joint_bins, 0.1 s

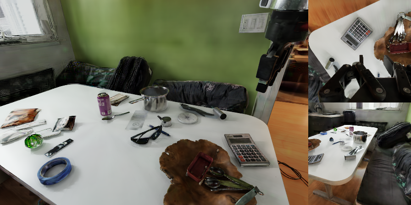R joints 3 -35 17 -157 3 128 14, 354 100 292, 10 -11 -99, -2 99 -11, 48. Camera 240 562 433, 71 -56 -43, -63 -78 -3

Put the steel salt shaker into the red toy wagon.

124 134 126 129 126 133 129 138
